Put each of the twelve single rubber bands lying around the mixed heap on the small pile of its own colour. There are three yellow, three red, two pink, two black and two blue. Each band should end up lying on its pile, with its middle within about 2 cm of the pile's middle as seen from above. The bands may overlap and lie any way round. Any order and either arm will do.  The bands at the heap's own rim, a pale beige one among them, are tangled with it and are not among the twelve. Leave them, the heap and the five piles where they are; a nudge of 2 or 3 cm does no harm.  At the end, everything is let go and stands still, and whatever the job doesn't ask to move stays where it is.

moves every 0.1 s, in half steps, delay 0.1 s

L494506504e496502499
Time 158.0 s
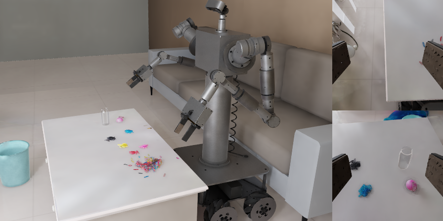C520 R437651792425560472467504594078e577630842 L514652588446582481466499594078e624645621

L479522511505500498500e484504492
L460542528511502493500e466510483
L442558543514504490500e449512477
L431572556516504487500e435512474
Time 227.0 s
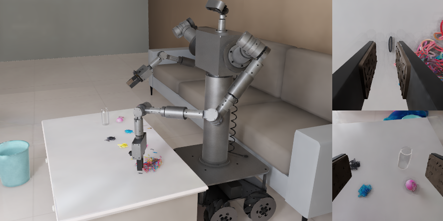C520 R437651792425560472467504594078e577630841 L466715629501600499514501599019e551632599

hold
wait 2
L500508500
L502518501
L502520501
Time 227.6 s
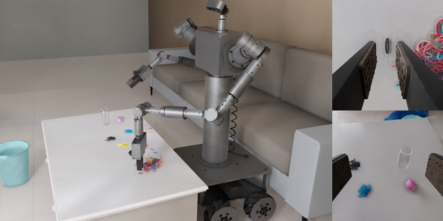C520 R437651792425560472467504594078e577630841 L466716629500600499514501599019e550632599

L500520500
L500520500
L500520500
L500518500
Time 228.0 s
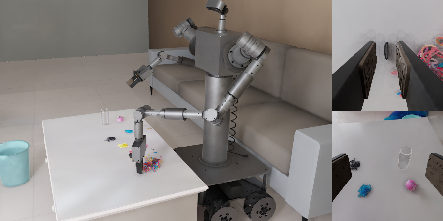C520 R437651792425560472467504594078e577630841 L466720630500600499515501599019e550632601

L500516500
L499512502
L499508502
L500502500
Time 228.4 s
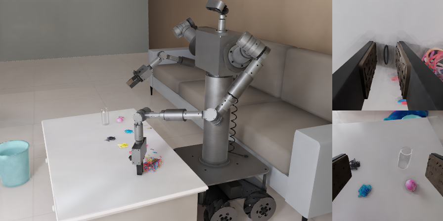C520 R437651792425560472467504594078e577630841 L466723630500600499515501599019e550632601

L500498500
L499498502501500503486
L500500500501500503486
hold
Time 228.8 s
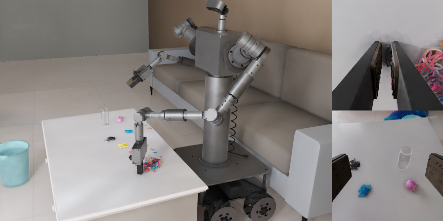C520 R437651792425560472467504594078e577630841 L466723630499600500515500599006e551633601

hold
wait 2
L500490500
L500480500
L500474500
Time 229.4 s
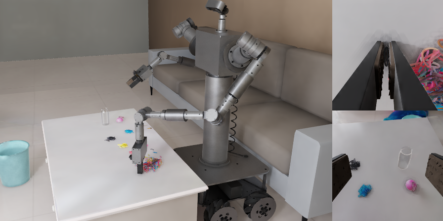C520 R437651792425560472467504594078e577630841 L466722631499600500516500599004e551633601

L498474499
L498476499
L500476500
L500474500
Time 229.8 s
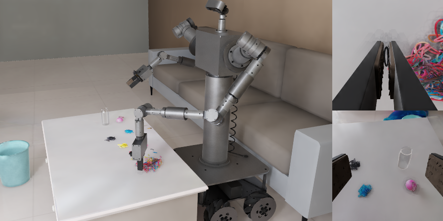C520 R437651792425560472467504594078e577630841 L466717631499600500516500599004e551633600

L500474500
L498486499
L498496499
hold
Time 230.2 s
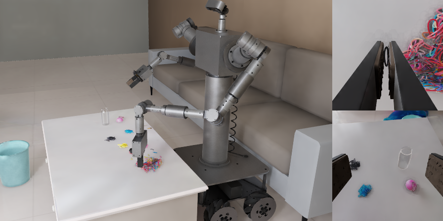C520 R437651792425560472467504594078e577630841 L466713631499600500515500599004e551632599

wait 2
L498504529501510498500e490500516
L495510600503534499500e475502551
L497516684504562501500e462502593
L503512737502580505500e456496620
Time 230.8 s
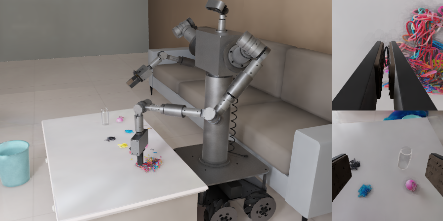C520 R437651792425560472467504594078e577630841 L466715643500600501532499595004e548632606

L514502741502582507500e462490629
L521494706500572506500e474486612
L518494632498546506500e486488574
L508496554499518502500e495494530
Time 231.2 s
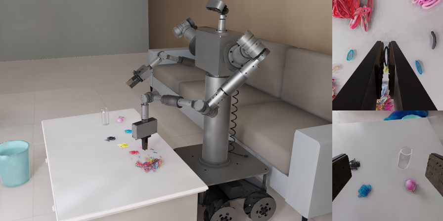C520 R437651792425560472467504594078e577630841 L469715688497600503576501565004e541630628

L501498509
hold
hold
hold
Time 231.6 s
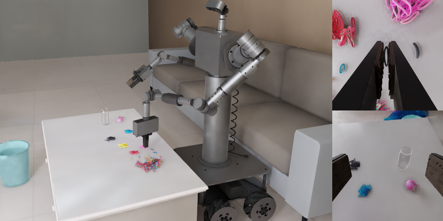C520 R437651792425560472467504594078e577630841 L469715692497600502579501561004e540630632

L500508500
L500518500
L500520500
L500518500
L500512500
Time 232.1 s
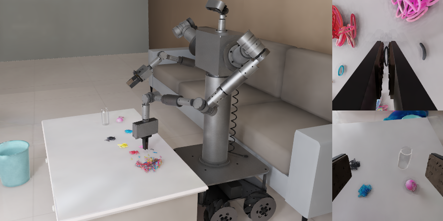C520 R437651792425560472467504594078e577630841 L469718691497600502579501561004e540630632

L500512500e493494491
L500514500e493494491
L498512499
L498510499
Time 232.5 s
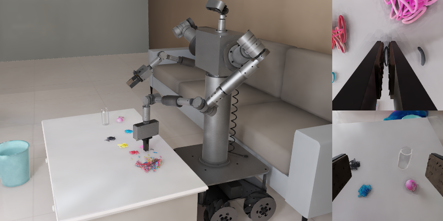C520 R437651792425560472467504594078e577630841 L469721692497600502579501561004e540629632

L500510500
L500506500500500500514
L500500500502500501514
L500500500502500501505
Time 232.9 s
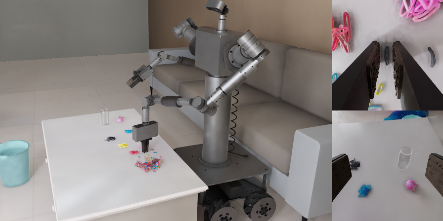C520 R437651792425560472467504594078e577630841 L468722691496600502579502561015e539629632

hold
hold
hold
L500490500
L500480500
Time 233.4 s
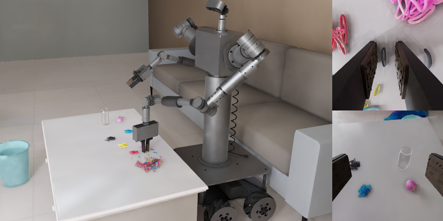C520 R437651792425560472467504594078e577630841 L469722692496600503579501561018e540629632

L500476500
L500476500e487490484
L500486500e488490487
L497496497
